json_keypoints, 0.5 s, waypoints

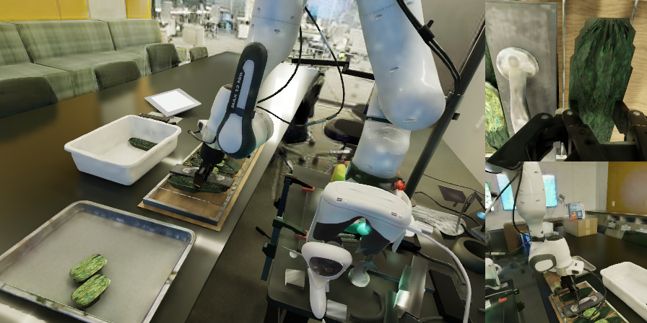R 472 75 64, 25 3 -97, -12 99 0, 38. Camera 123 716 586, 28 -82 -50, -92 -38 12
{"arm": {"points": [441.7, 71.7, 180.2, 475.3, 46.8, 64.1, 468.3, 104.0, 64.1]}}

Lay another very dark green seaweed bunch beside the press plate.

{"arm": {"points": [447.1, 73.7, 158.5, 480.7, 66.9, 43.0, 478.4, 87.1, 42.9]}}
